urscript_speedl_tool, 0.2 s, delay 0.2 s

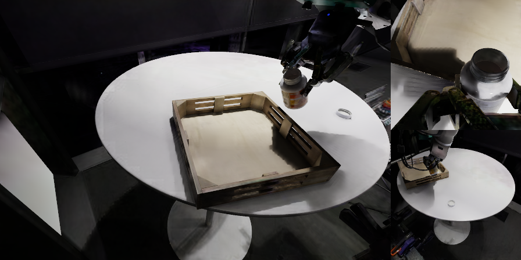R 236 201 406, -39 88 -28, -48 6 87, 56. Camera 324, 1 64 77, 100 -2 0

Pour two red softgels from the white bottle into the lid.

speedl(in_tool([-0.132, -0.025, -0.044, 0.04, -0.39, 0.13]), a=5)
rq_move(210)
